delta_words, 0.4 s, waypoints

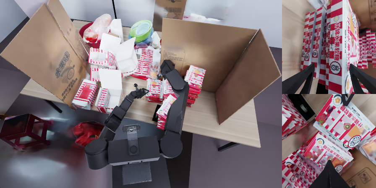R 185 1077 779, -11 99 -8, -56 0 83, 0. L 21 1255 753, 78 45 44, 52 -85 -5, 62. Camera 1390, -2 86 51, 100 2 0

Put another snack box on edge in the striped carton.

R right 0 tipaway 0 open 1 L right 27 up 9 away 2 tipaway 1 ccw 2 tipleft 2 open 2
